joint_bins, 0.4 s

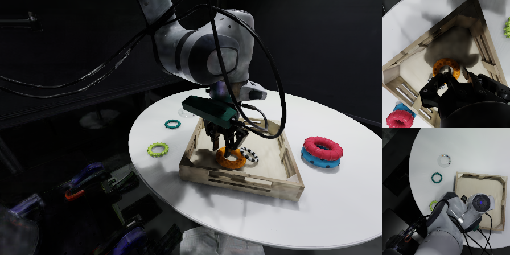R joints -6 24 -2 -133 -2 155 -7, 515 -70 25, -1 0 -100, -3 100 0, 41. Camera 169 -328 361, 57 64 -52, 75 -66 0

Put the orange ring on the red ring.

128 127 128 127 127 129 128 0
